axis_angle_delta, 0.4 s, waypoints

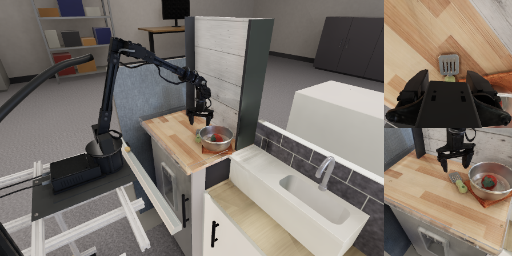R 352 13 53, 0 2 -100, 72 -70 -1, 56. Camera -56 -580 434, 46 74 -49, 84 -54 -1

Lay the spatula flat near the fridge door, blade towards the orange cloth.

position: 0.1 -0.1 -4.2; rotation: -0.27 0.17 0.95 1.6; gripper: 5.6
